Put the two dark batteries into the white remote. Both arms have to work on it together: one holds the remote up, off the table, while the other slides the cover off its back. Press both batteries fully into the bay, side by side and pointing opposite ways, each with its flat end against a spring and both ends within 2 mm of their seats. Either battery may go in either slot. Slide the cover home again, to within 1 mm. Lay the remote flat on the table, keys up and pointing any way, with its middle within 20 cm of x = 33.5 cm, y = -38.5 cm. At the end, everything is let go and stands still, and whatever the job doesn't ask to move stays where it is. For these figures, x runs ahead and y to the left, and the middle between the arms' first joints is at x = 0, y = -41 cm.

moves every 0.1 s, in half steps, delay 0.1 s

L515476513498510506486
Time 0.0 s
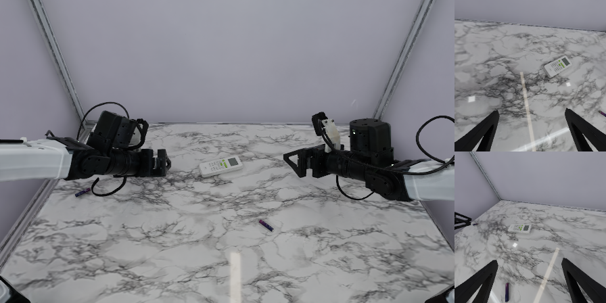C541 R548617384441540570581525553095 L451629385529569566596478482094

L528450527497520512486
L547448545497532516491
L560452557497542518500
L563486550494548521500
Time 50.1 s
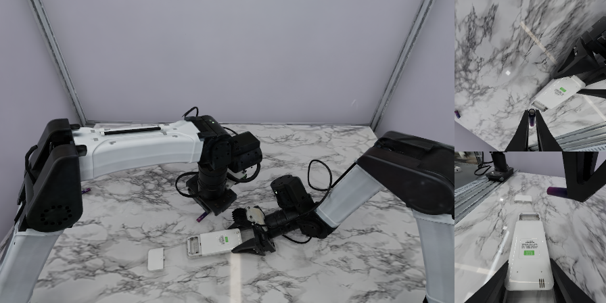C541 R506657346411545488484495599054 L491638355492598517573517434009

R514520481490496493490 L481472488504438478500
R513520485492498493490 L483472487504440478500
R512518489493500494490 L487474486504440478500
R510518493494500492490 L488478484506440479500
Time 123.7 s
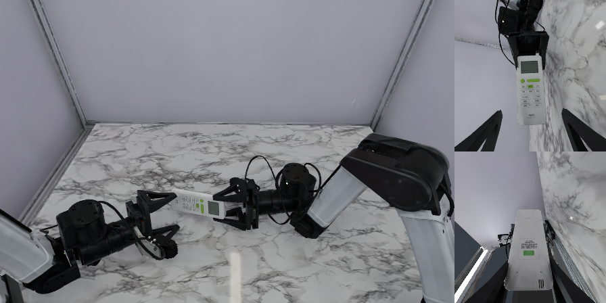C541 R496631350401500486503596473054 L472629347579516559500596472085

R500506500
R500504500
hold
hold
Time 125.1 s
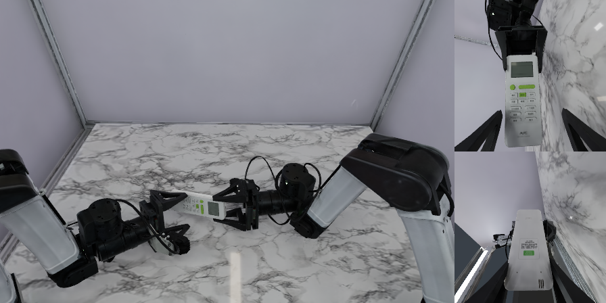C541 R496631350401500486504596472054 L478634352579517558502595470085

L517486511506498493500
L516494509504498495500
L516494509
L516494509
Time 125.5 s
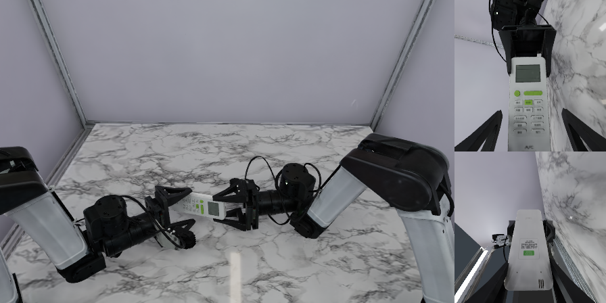C541 R496631350401500486504596472054 L481633354580514559504596471085

L513494504
L508492500
L505494497
L503494497
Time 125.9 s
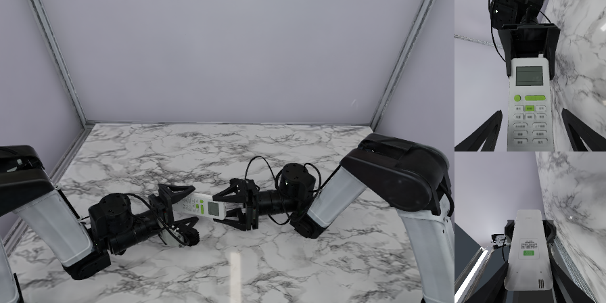C541 R496631350401500486504596472054 L482632355580514559504596472085

L503496497
L503494497
L503496497
L501496498
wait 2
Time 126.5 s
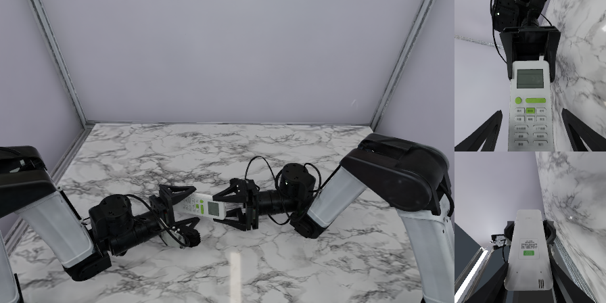C541 R496631350401500486504596472054 L483632355580512559505596473085

hold
hold
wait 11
L498502499499500502492
L498502499499500502492
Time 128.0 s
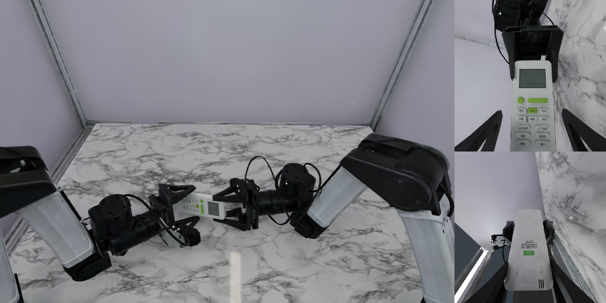C541 R496631350401500486504596472054 L483631355580511559506596473084

L498502499499500502484
L498502499499500502484
L498502499499500502484
L498502499499500502484
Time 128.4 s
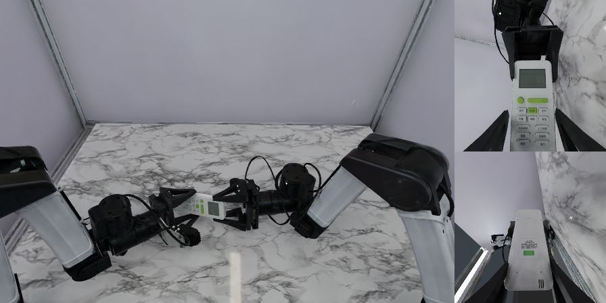C541 R496631350401500486504596472054 L483631355580511559506596473063

L498502499499500502484
L500500500500500500484
L498500499500500500492
L498500499500500500492
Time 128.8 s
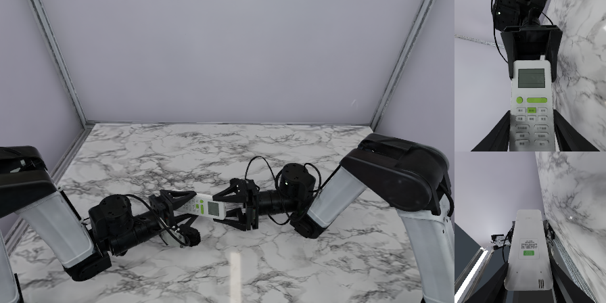C541 R495631350401500487504596472054 L483632355580512559506596473055

L500500500500500500492
hold
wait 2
R502500501500500500527
R502500501500500500527
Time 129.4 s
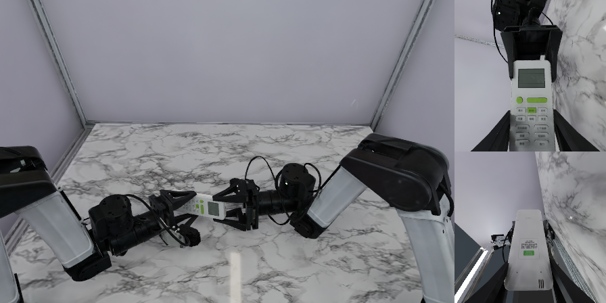C541 R495631350401500487504596472055 L483632355580512559506596473055

R502500501500500500525
L499492502
L501488502
L501486502
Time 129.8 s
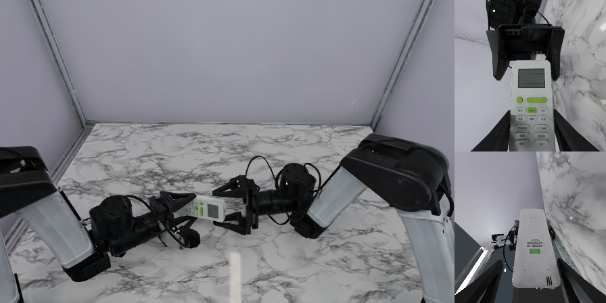C541 R496631350401500487504596472080 L482633355579514559504596471055

L504488501
L504488501
L502488501
R528502504 L502488501
R558502507 L502490501
R563500506 L502492501
R547484510505498504500 L505506512487502502490
R520470504508496507500 L508518521472502504490
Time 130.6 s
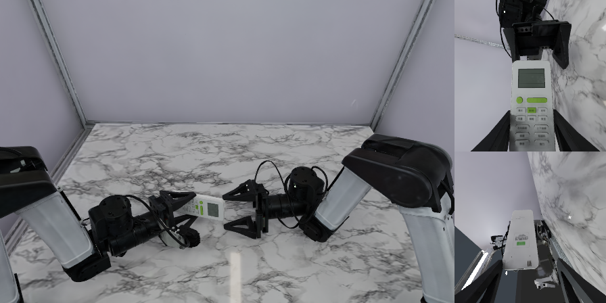C541 R502635351401503489506595468080 L482632355579513559505596472055

R525460493508494507500 L515528525457504506490
R544456492508494507500 L518536530448504508490
R562444495508496507500 L520550523440504512490
R567436499510496509500 L519560514436502512490
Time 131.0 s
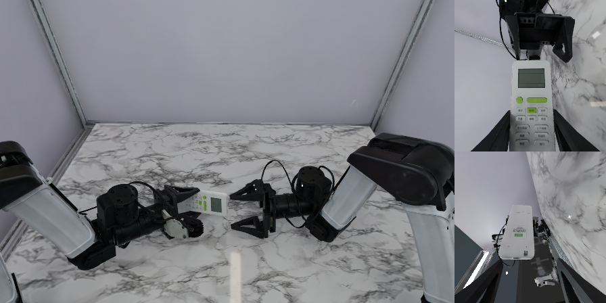C541 R507635351401503488507594468080 L485633359580521557505591459055

R566434501510494509500 L517562505435502514490
R567440499508492507500 L516558503433500514490
R568452501505492504500 L513552500435496514490
R570458502503494503500 L514546496435494514490
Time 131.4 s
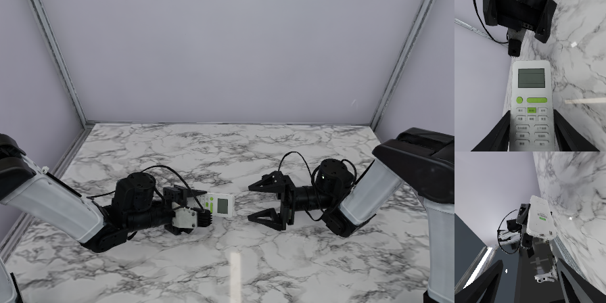C541 R517628353401501489504596471080 L488639361578538549501578438055

R549470498499492502500 L512546489435492514490
R527480493498492499500 L509544484435492516490
R507484490498492501500 L511544478435490516490
R503484490498494501500 L510546472433490516490
